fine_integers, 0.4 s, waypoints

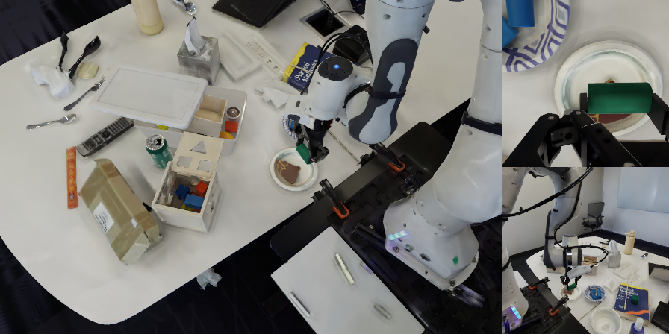R 343 16 95, 0 3 -100, -98 19 1, 60. Camera 60 470 978, 35 -30 -89, -63 -78 1
34339,1606,9537,-19848,24079,393,5998

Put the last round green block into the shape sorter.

34980,5401,14860,-21205,23190,82,2020
